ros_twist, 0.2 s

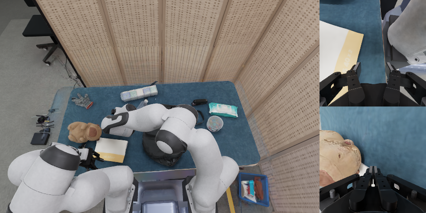R 356 342 80, -4 56 -83, 11 -82 -56, 1. L 124 373 70, -8 -56 -82, -99 -3 12, 49. Camera -96 2 1160, 51 0 -86, 0 -100 0

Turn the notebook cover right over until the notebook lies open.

right_twist: {linear: {x: -0.027, y: 0.003, z: -0.057}, angular: {x: 0.00, y: 0.00, z: 0.00}}
right_gripper: {position: 0.000}
left_twist: {linear: {x: -0.001, y: 0.001, z: -0.031}, angular: {x: 0.00, y: -0.01, z: 0.01}}
left_gripper: {position: 0.050}
